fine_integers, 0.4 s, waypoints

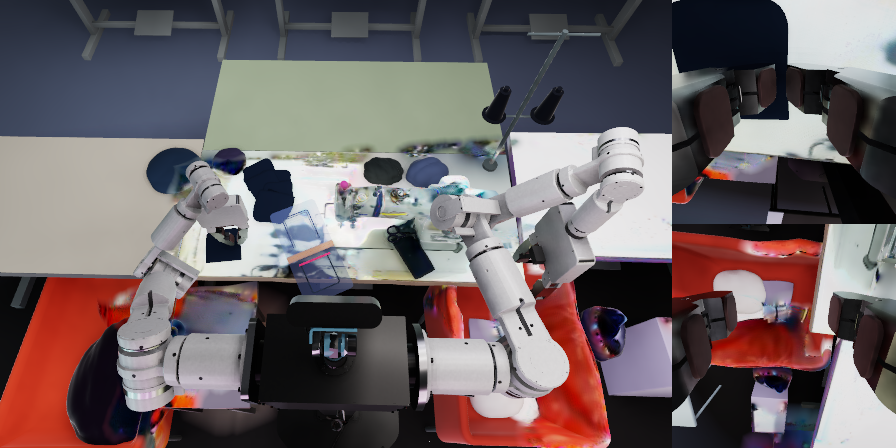R 258 -518 331, -3 -1 -100, 100 2 -3, 101. L 492 384 40, 0 0 -100, 13 -99 0, 23. Camera -129 -10 1393, 46 2 -89, 2 -100 -1
25805,-51821,33115,-21879,-22377,459,10100,49239,38414,4002,-31352,-1971,43,2270

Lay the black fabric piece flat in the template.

25794,-51825,33098,-21858,-22390,467,10100,49462,38449,3661,-31342,-1973,48,2642
